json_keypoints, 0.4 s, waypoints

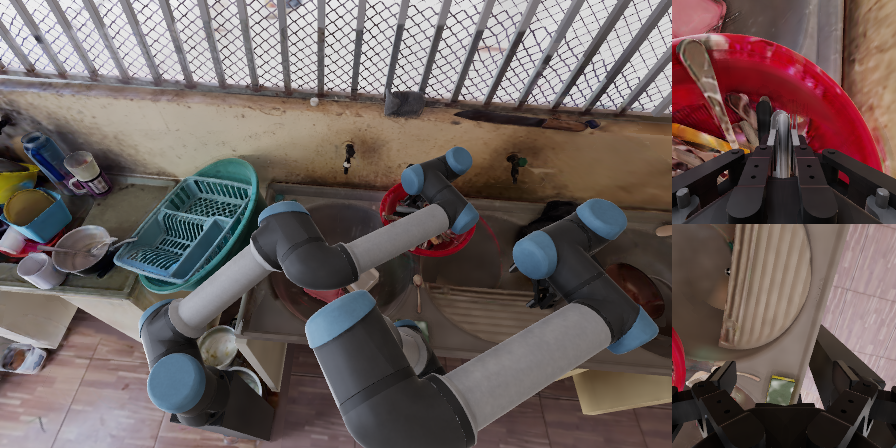R 267 -494 294, -2 3 -100, -97 -23 2, 85. L 643 -268 129, 22 28 -94, 97 4 24, 11. Camera -118 -49 1072, 56 2 -83, 8 -100 2
{"right": {"points": [269.6, -498.3, 413.7, 317.8, -482.3, 292.9, 215.6, -506.4, 294.6]}, "left": {"points": [617.1, -300.7, 241.5, 658.1, -267.0, 132.8, 628.3, -268.4, 125.5]}}

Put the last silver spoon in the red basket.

{"right": {"points": [269.7, -498.5, 413.7, 317.9, -482.4, 293.0, 215.7, -506.5, 294.6]}, "left": {"points": [617.3, -300.9, 222.7, 653.0, -267.3, 112.7, 633.6, -268.2, 107.9]}}
